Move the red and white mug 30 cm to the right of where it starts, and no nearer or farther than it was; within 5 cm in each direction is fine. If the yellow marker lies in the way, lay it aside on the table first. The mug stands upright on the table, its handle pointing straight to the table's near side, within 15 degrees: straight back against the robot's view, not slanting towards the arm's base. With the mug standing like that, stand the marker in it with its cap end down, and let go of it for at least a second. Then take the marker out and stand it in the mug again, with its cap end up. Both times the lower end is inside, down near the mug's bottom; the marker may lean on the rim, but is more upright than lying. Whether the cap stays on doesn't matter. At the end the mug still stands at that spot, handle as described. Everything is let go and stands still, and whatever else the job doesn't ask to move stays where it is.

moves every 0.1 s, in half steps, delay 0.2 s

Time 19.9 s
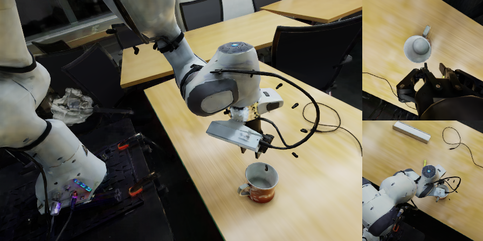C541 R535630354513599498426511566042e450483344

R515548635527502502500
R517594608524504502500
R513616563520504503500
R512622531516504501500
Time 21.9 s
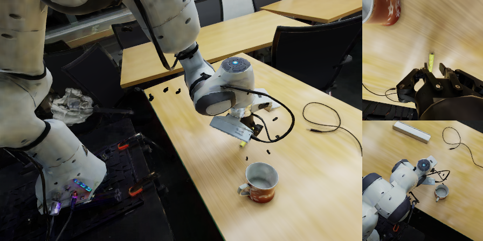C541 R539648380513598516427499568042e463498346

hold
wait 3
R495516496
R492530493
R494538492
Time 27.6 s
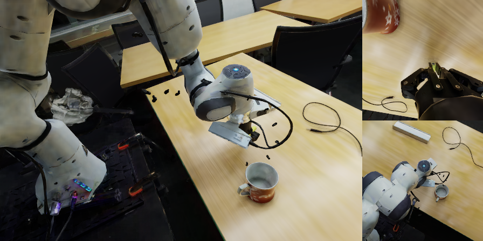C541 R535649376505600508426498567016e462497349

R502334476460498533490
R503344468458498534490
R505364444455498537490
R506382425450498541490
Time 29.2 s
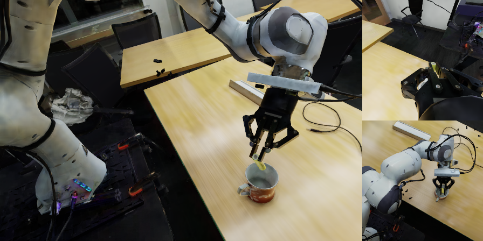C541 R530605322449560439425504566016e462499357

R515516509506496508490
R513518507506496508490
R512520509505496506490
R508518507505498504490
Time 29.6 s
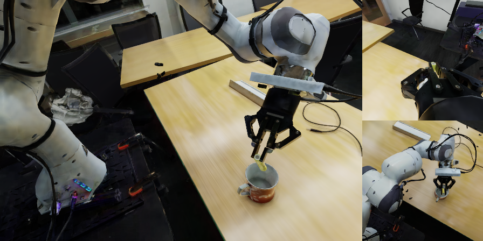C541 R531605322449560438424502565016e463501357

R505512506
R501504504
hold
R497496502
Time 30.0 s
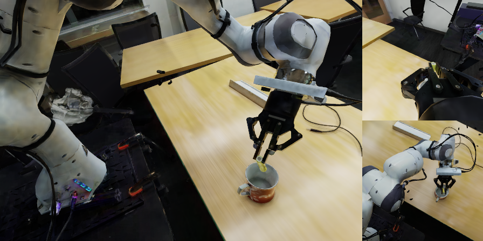C541 R532607323448560438423500564016e465503357

R495496504
R495498504
R495498504
R494498502
R494498502
R494498502
R494498502
R494498502
R493500500
R494500499
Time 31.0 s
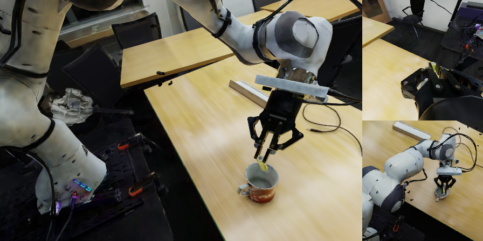C541 R533607323449560439424500564016e465503357

R494500499
hold
hold
hold
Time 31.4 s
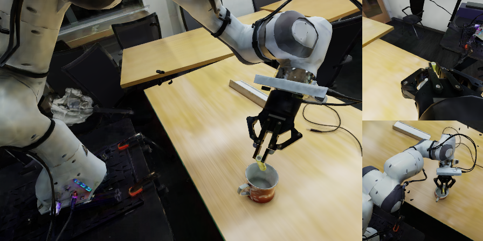C541 R532607323448560439424499565016e465503357

hold
R504502502
R503530500
R503556500
R503594500
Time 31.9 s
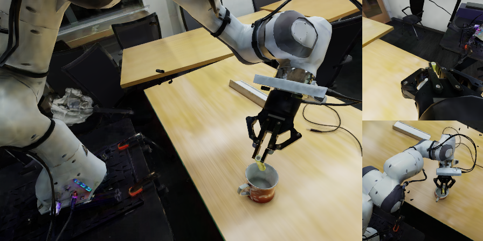C541 R531607323448560439424499565016e465503357

R503622498
R505628494
R505620491
R508590491
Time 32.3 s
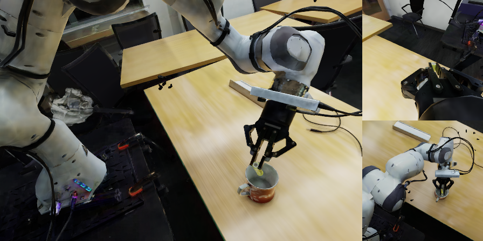C541 R530620324449561439423499564016e467507357

R514564492
R518540494
R519528495
R518522497
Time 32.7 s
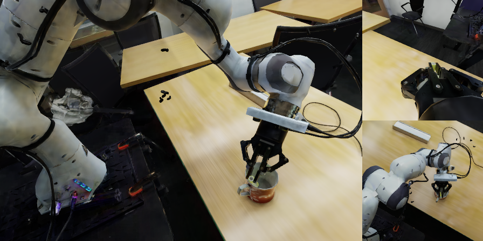C541 R529630323448560439423499564016e470513358

R516520498
R516518498
R516518498
R515518496
R513516497
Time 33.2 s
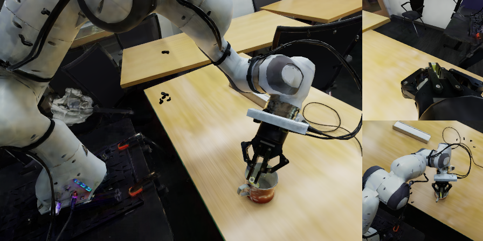C541 R529630323449560439423499564016e470514358

R510512497
R507506500
hold
hold
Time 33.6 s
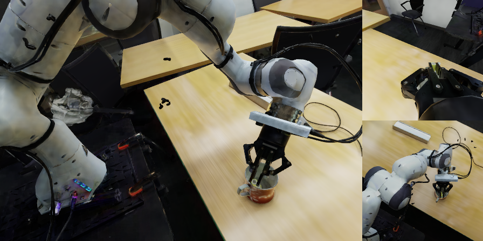C541 R531633322449561439424500565016e471516357

R496496501
R496496501
R494496502
R496496501
R496496501
R497498500
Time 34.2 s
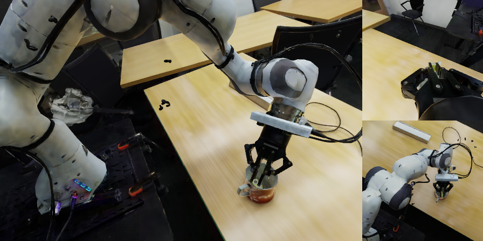C541 R531633322449561439424500565016e471517357

hold
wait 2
R499498498500500500528
R499498498500500500528
R499498498500500500527
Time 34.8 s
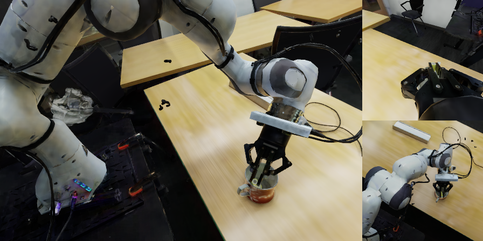C541 R531633322448560439424500565016e471517357

R499498498500500500518
R499498498500500500509
hold
hold
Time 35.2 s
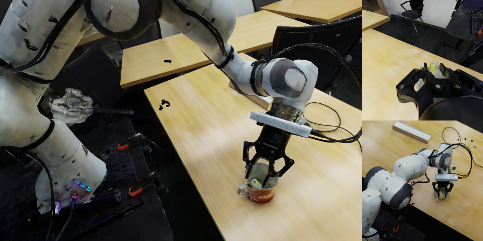C541 R531633322448560439424500565044e471517357

hold
hold
hold
hold
hold
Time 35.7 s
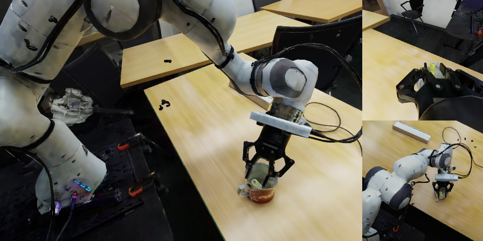C541 R531633322448560439424500565044e471517357

hold
hold
hold
hold
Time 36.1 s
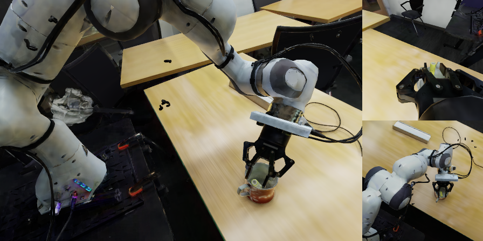C541 R531633322448560439424500565044e471517357

hold
hold
R498498501500500500460
R498498501500500500460
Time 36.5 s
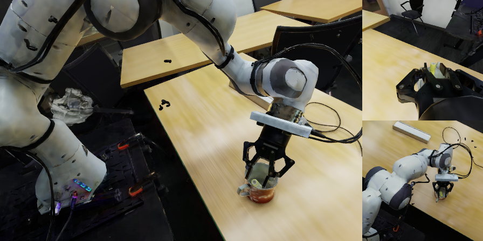C541 R531633322448560439424500565044e471517357

R498500501500500500460
R498500501500500500469
R498500501500500500479
R498500501500500500484
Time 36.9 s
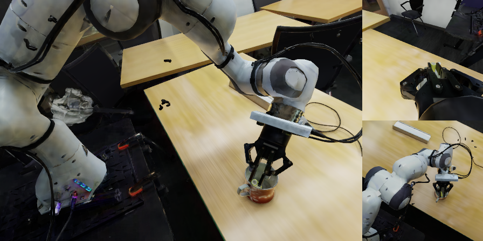C541 R531633322448560439424500565016e471517357

R498500501500500500484
R498500501500500500484
R500472500
R500444500502498499490
R501396502
R501358502504496499490
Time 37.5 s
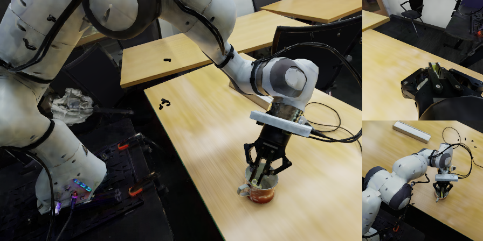C541 R531631322448560440424500565016e470514357

R502334509510490497490
R502328516516486495490
R503380546533476490490
R503434573546466485490
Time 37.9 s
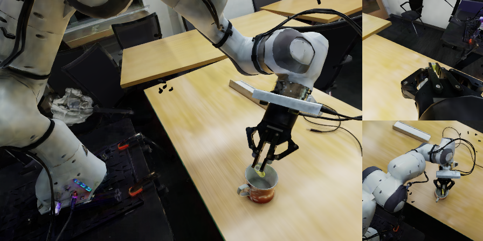C541 R532610324450564442423499564016e464502355

R506494596558462481490
R506530606563460480490
R508546602565460480490
R511552600566458477490
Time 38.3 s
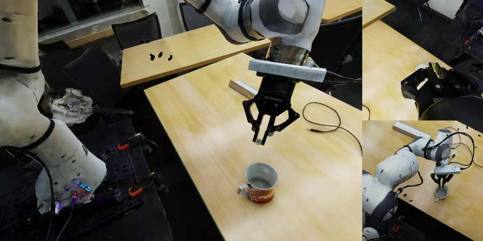C541 R534602335463579451415492552016e455489353

R514562590566458477490
R515572585567458476490
R511598567565460476490
R512622551563460477490
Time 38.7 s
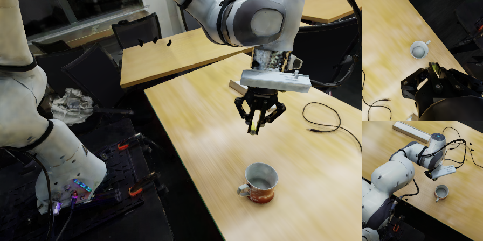C541 R536612353481596479405488528016e450483347

R510644530556464477490
R514660515553466480490
R519660508542472483490
R523654507536478485490
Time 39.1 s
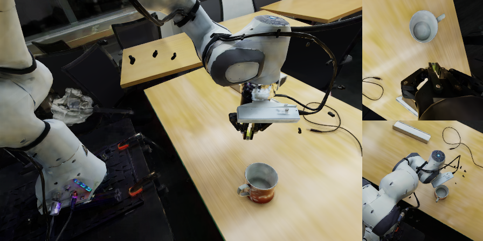C541 R534631359493600506401492508016e453487340

R527624509523486487490
R531598514515490491490
R538564516510494493490
R541544517507494492490
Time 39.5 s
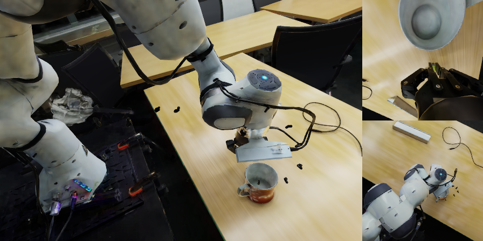C541 R532649358496598518400495501016e462496331

R541528514505496494490
R537522509504496495490
R533516507504496495490
R532514508504496495490
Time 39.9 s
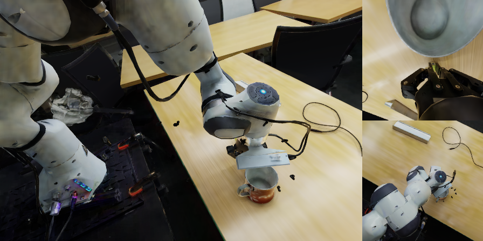C541 R533655359496598519400496500016e465501330

R530512507504496495490
R530512507504496495490
R530512507504496495490
R530512507504496495490
R525510506502496496490
